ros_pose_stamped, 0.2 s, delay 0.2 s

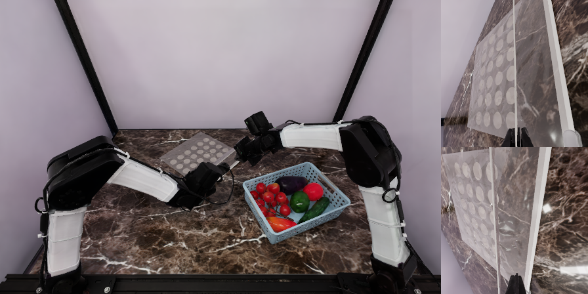R 434 -49 86, 40 51 -76, -48 -59 -65, 0. L 359 80 62, 87 -4 -50, -44 -52 -73, 1. Camera -180 8 658, 77 1 -64, 0 -100 -1
right_pose: {position: {x: 0.4339, y: -0.0492, z: 0.0862}, orientation: {x: -0.885, y: 0.312, z: -0.113, w: 0.325}}
right_gripper: {position: 0.0000}
left_pose: {position: {x: 0.3591, y: 0.0796, z: 0.0615}, orientation: {x: -0.750, y: 0.433, z: -0.444, w: 0.230}}
left_gripper: {position: 0.0014}

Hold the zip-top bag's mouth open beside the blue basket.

right_pose: {position: {x: 0.4452, y: -0.0163, z: 0.0372}, orientation: {x: -0.882, y: 0.328, z: -0.116, w: 0.317}}
left_pose: {position: {x: 0.3590, y: 0.0797, z: 0.0618}, orientation: {x: -0.750, y: 0.433, z: -0.444, w: 0.230}}
left_gripper: {position: 0.0000}
